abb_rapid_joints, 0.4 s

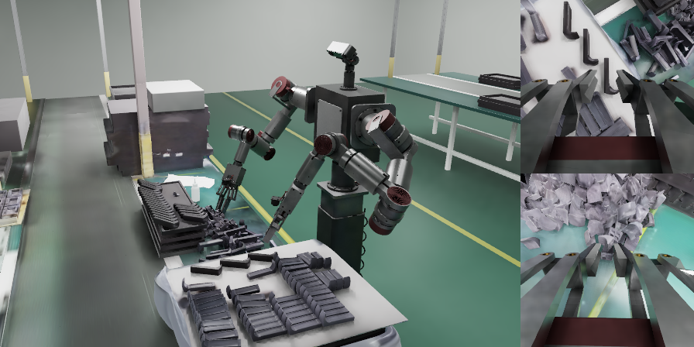R joints 126 -80 -101 -95 21 92 2, 447 -171 27, 47 28 -84, 52 -86 0, 20. L joints 41 35 -60 -114 -67 91 -26, 450 419 187, 40 -24 -88, -51 -86 0, 31. Camera 930 1680 888, -32 -88 -34, -94 34 0
T_ROB_R: MoveAbsJ [125.6,-80.2,-100.8,-94.6,21.3,92.4,1.7], vmax, fine, tool0;
T_ROB_R: g_MoveTo 19.8;
T_ROB_L: MoveAbsJ [40.9,34.6,-59.5,-114.1,-66.7,91.2,-26.3], vmax, fine, tool0;
T_ROB_L: g_MoveTo 30.6;

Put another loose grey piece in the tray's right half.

T_ROB_R: MoveAbsJ [124.2,-79.2,-99.2,-101.8,22.4,98.2,2.7], vmax, fine, tool0;
T_ROB_R: g_MoveTo 0.0;
T_ROB_L: g_MoveTo 32.5;
